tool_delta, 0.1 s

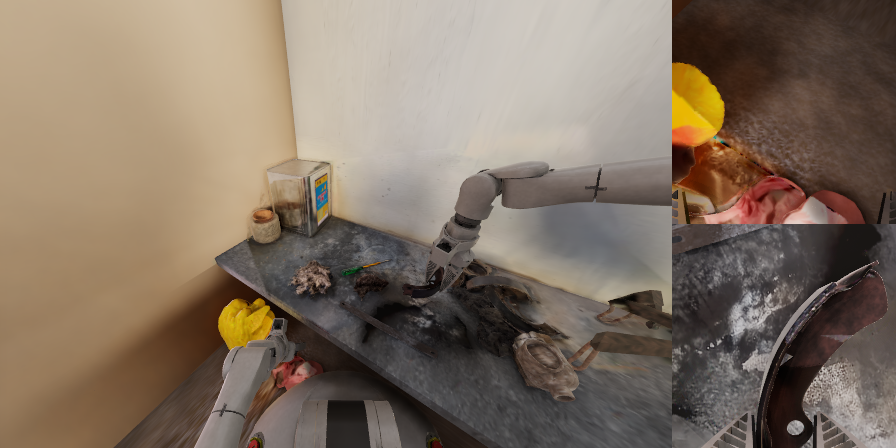R 323 496 418, -2 100 3, -62 -4 78, 36. L -192 842 392, 2 87 50, 100 -2 -1, 119. Base. Camera 604, 0 54 84, 100 0 0

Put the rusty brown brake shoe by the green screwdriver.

R490513502500501471464 L500500500 B500500500
